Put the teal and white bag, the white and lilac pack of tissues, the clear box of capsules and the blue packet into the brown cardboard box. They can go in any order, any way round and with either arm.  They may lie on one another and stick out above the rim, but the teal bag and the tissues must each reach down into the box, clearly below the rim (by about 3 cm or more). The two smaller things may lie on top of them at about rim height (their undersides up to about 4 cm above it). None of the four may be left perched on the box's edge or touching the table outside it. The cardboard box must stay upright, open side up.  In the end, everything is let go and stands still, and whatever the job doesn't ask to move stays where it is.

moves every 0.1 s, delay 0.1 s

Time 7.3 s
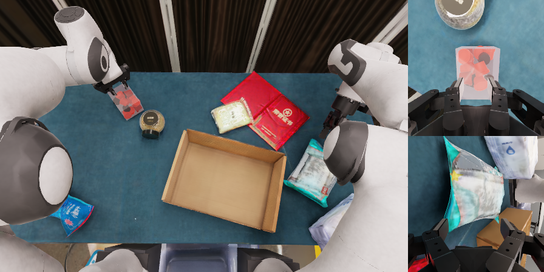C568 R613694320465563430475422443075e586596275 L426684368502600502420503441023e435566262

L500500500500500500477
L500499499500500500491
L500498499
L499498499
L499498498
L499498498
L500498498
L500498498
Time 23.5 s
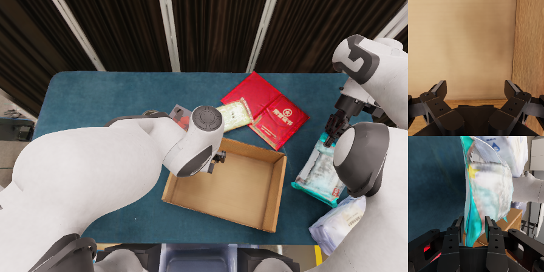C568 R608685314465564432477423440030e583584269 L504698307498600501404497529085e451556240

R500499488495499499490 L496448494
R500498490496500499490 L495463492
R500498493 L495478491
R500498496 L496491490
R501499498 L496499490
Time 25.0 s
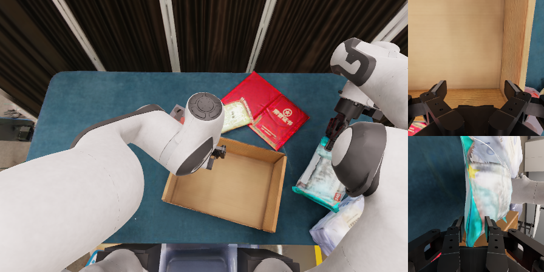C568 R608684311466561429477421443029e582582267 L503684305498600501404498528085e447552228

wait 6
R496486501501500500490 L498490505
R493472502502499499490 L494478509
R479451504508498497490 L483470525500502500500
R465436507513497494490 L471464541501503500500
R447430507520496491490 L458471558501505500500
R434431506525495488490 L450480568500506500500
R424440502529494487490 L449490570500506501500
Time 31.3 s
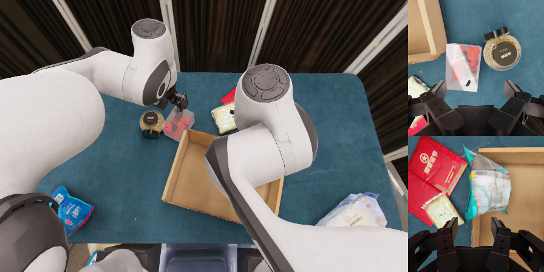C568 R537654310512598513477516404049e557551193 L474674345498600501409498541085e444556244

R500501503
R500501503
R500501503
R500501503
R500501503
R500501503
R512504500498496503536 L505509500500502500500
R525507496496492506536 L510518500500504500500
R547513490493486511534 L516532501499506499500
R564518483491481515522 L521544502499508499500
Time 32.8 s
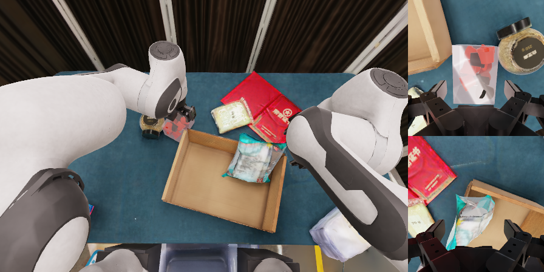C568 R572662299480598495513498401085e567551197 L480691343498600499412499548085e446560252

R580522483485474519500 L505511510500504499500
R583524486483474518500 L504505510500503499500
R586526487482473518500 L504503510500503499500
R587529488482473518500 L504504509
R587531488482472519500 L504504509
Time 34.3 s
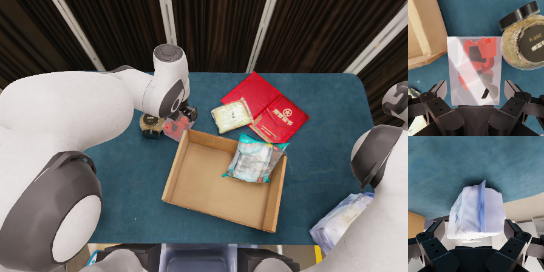C568 R647694279459559431586500449085e593589268 L482695346499600499414500551085e447563257

R507532499494493503500 L500498497
R508530498494494502500 L500498497
R510521498495495500500 L500498497
R511512498496496499500 L499498498
R511505498497497499500 L499498498
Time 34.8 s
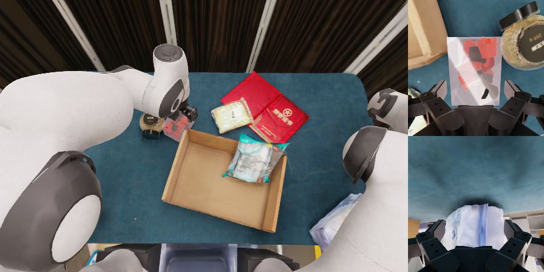C568 R646704279459555427588501452085e595597271 L482695346499600499414500551085e447563257

R510501498498497499500 L499498498
R510500498498497499500 L499498498
R507501498 L499499498
R503502499
R501502499
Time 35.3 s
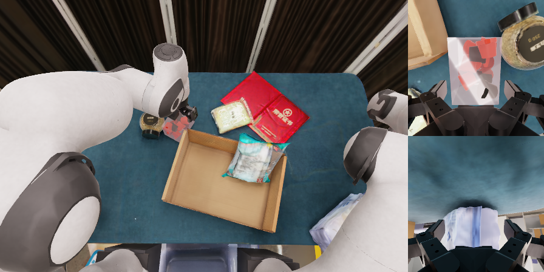C568 R649704279462555426589500454085e596598271 L482694346499600499414500551085e447563257

hold
hold
hold
R499498500
R499497500
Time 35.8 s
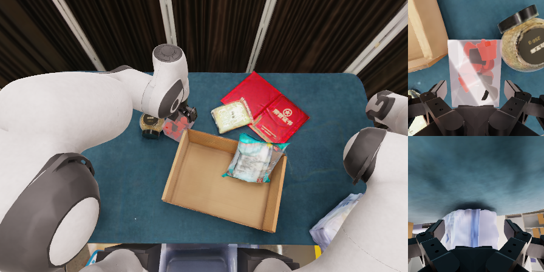C568 R649705279462554425589499455085e597599272 L482694345499600499414500551085e447563256

R499498500
R499498500
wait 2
L501504501
L501508501
L501512501
L501516502
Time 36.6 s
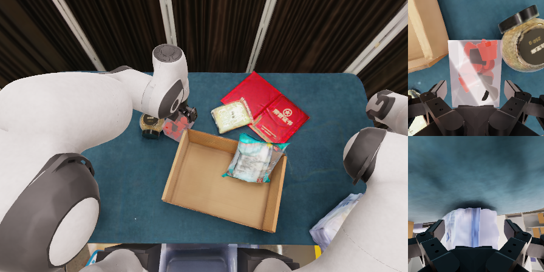C568 R649705279462554425589500454085e597599272 L482695345499600499414500550085e447563257

L501519502
L501521504
L501523505
L501524506
L501524506
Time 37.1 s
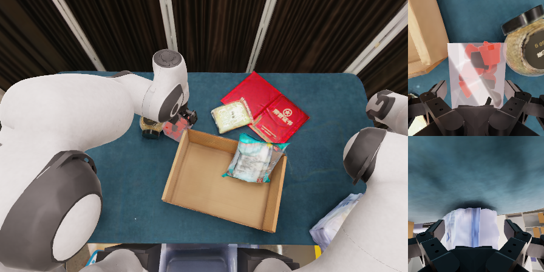C568 R649705279462554425589499454085e597599272 L482698344500600499414500550085e447564258

L501524506
L500519507
L500515507
L500511507501500501460
L500508507501500501460
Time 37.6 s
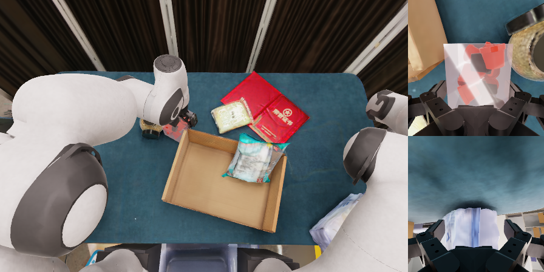C568 R649705279462554425589499454085e597599272 L482702343500600498414501550083e448566260

L500508507501500501460
L501509505501500501460
L501509505501500501460
L501509505501500501460
L501509505500500501460
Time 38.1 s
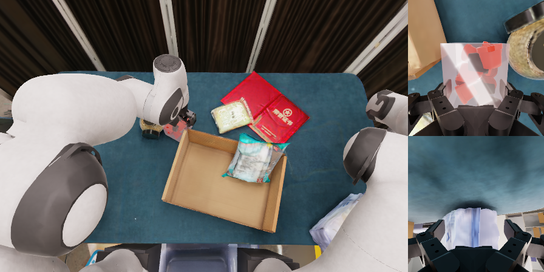C568 R649705279462554425589499454085e597599272 L482702344500600499414501551071e448566260

L501509504
L501509503
L501509503
L501509503
L501509503
L501509503
L501509503
L501509503
L501509503
L501509503
L501509503
L501509503
L501509503
L501509503
L501509503
L501509503
L501509503
L501509503
L501509503
L501509503
L501509503
L500503503
L500497503
L500488503
L500479503
L499464504
L498451503
L497439502
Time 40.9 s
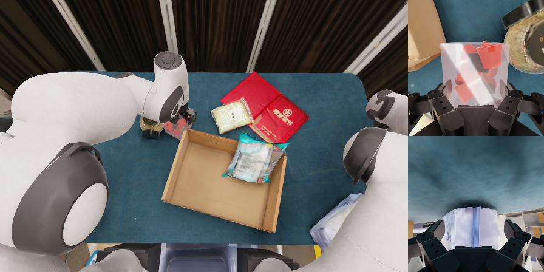C568 R649704279462554425589499454085e597599272 L482699347500600500414500551071e447565259

L497433499
L497432497
L498434495
L499443493
L500451493
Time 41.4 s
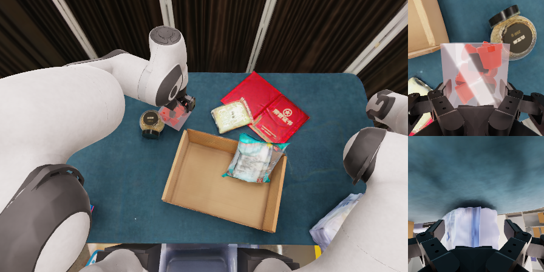C568 R649704279462554425589499454085e597599272 L481679350498600501413497550071e446560252

L501465492
L501477491498501498490
L502485490498501498490
L502489490498501498490
L502489490498501498490
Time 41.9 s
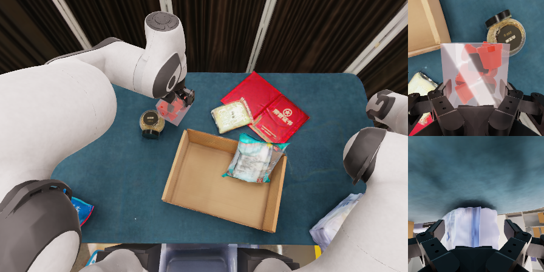C568 R649704279462554425589499454085e597599272 L480673350498600502413497550071e445558248

L502489490498500498490
L501489491
L499490493
L499493495
L499497496
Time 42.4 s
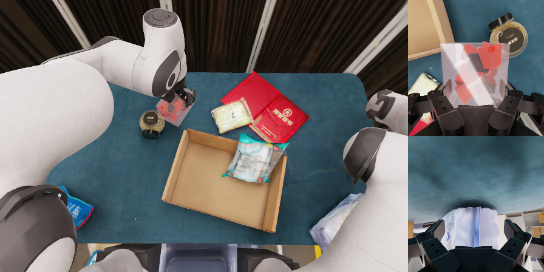C568 R649704279462554425589499454085e597599272 L481670348499600500413500550071e445557247

L499501497
L500503499
L500503501
L501502502
L501501503
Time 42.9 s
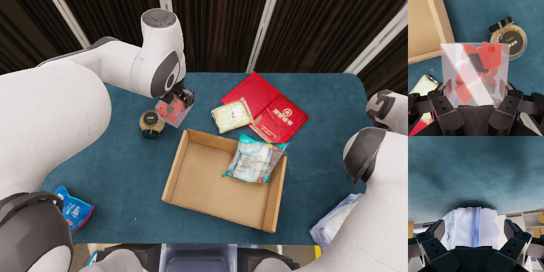C568 R649704279462554425589499454085e597599272 L481670347499600499413500550071e444557245

L501501503
L501501503
L501501503
L501501503
L501501503
L501501503
L501501502
L500502502
L500502502
L506500490499498500490
L512499479499497500490
L523496458499493500490
L532493439500490500490
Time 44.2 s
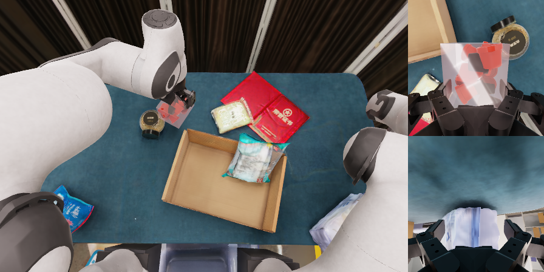C568 R649704279462554425589499454085e597599272 L483671345500600499413501549071e445556243

L537488422501488500490
L538484413501487501490
L533486413502486501490
L529491418502486501490
L521504433502488501490
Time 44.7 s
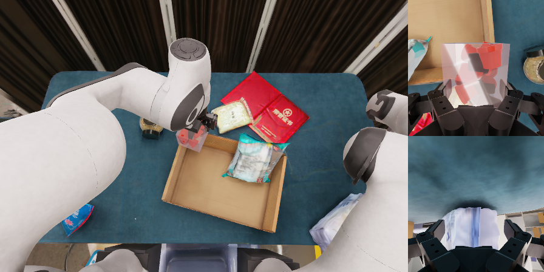C568 R649704279462554425589499454085e597599272 L500669319501600497407502536071e446552231

L515516446502490501490
L505533468502492501490
L499546484501494500490
L495557497500496500490
L495565504
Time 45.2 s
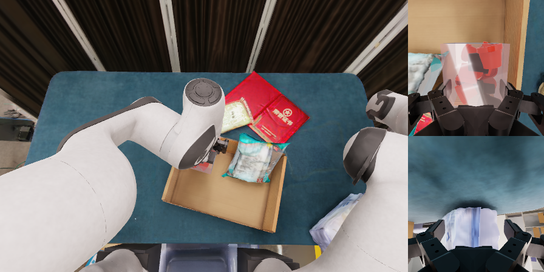C568 R649704279462554425589499454085e597599272 L505679306502600499404502529071e447552227

L496564507
L496560507
L497546506
L498534504
L499518505501499502514
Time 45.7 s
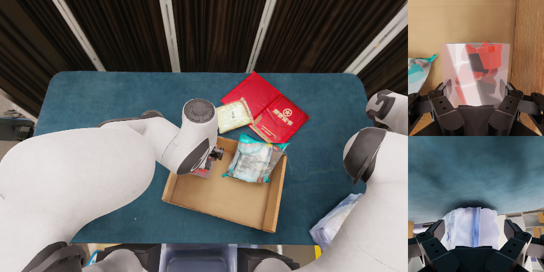C568 R649704279462554425589499454085e597599272 L504700307503600497404503527071e451556241

L499506505502499502514
L499501505502500502514
L498502504502500502509
L498502503
L498502503
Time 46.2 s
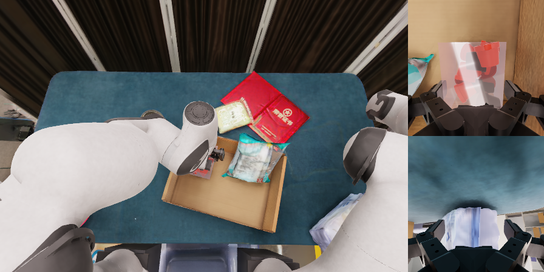C568 R649704279462554425589499454085e597599272 L504701307503600498404503528085e451557243

L498502502
L500502501
L501502500
L502502499
hold
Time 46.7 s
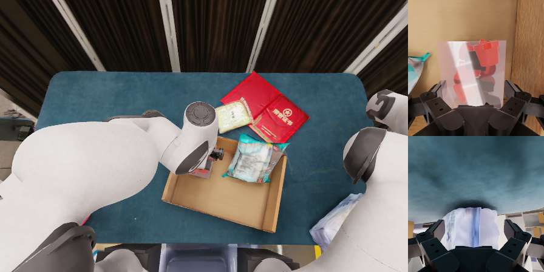C568 R649704279462554425589499454085e597599272 L503701308501600499404501527085e452557244

hold
hold
L500490501
L500481500
L499466500
L498452497
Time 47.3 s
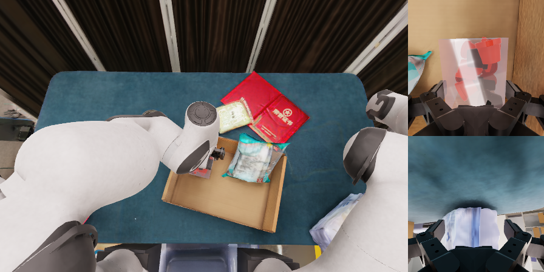C568 R649704279462554425589499454085e597599272 L504700309501600500404501527085e451557242

L497447494
L497446492
L496460489
L496475488
L496488488497502500500
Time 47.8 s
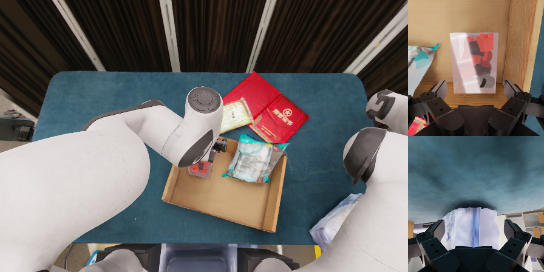C568 R649704279462554425589499454085e597599272 L504685311500600502403500526085e449553234

L496495487497502499500
L497497487497502499500
L497496490
L496495493
L495495497
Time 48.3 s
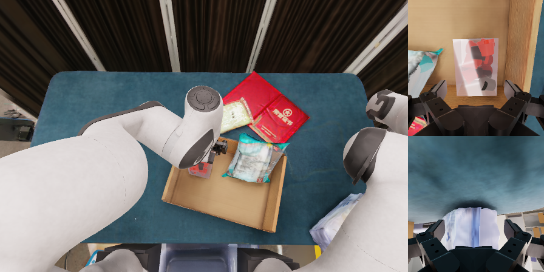C568 R649704279462554425589499454085e597599272 L504685308501600499404501527085e448553232

L496495499
L498497500
hold
hold
L501502501
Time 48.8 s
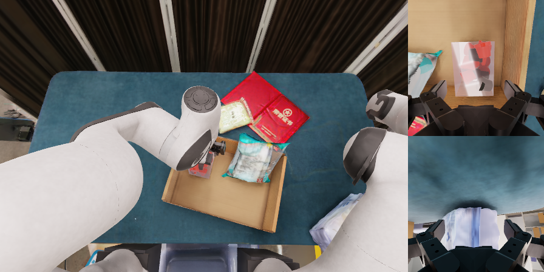C568 R649704279462554425589499454085e597599272 L503684308501600500404501527085e447552230

L501502501
L501502501
L501502501
L501502501
L501502501
L501502501
L492495498499498502500
L483489494499497505500
L459486485498494510500
L439483479498491515500
L419484472499489520500
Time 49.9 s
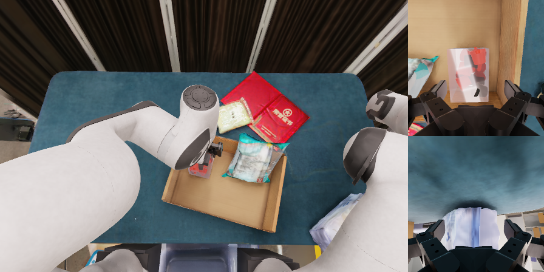C568 R649704279462554425589499454085e597599272 L496683304495600494403497524085e446552227

L407487468500488523500
L403490466501487524500
L403493465501487524500
L404494465501487524500
L405495466501488524500
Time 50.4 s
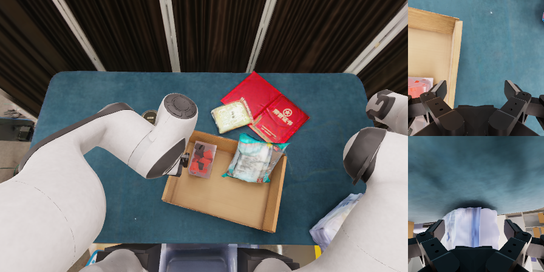C568 R649704279462554425589499454085e597599272 L463681292469594486405470511085e442550215

L406497467501488524500
L407498467501488524500
L407500467501488524500
L408502467500488525500
L412506469500488524500
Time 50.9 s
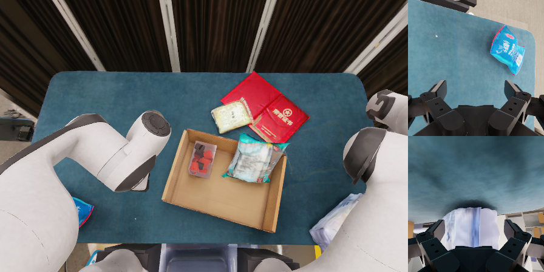C568 R649704279462554425589499454085e597599272 L429682278446580475417444500085e441550210

L416510471500488523500
L431518477500490520500
L444526482500491518500
L466532491500494513500
L482535498500496509500
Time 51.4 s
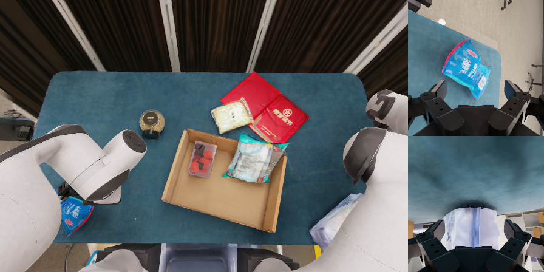C568 R649704279462554425589499454085e597599272 L403687267432565466434426491085e440550217

L493528505500498505500
L498519510501500503500
L498510513502500502500
L496505513503501502500
L496502512504501502500
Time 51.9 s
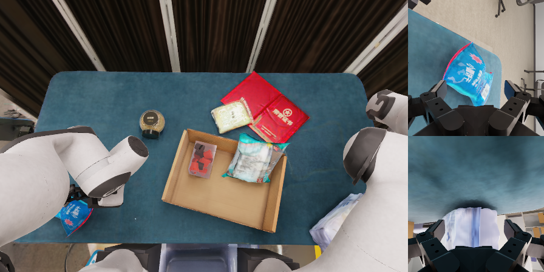C568 R649704279462554425589499454085e597599272 L403693266431562462436423492085e438551229

L495502510504501502500
L497503508503501502500
L498503505
L500504503
L501503501
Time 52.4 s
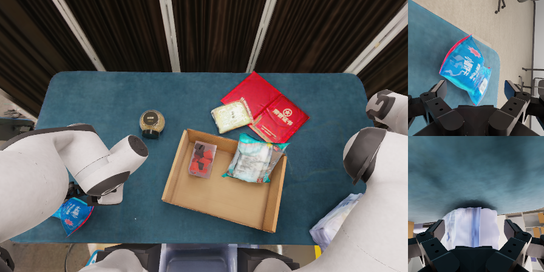C568 R649704279462554425589499454085e597599272 L401693268429561465438422490085e438551230

L502502500
hold
hold
hold
hold
